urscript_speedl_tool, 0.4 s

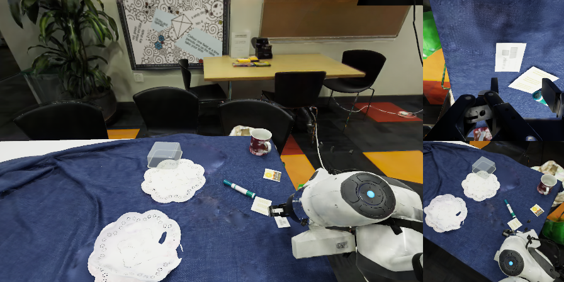R 211 531 390, -6 84 53, -99 -1 -11, 55. Camera 588, -1 57 82, 100 1 0

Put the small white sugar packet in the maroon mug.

speedl(in_tool([-0.005, -0.001, 0.002, 0.01, 0.01, -0.01]), a=5)
rq_move(95)
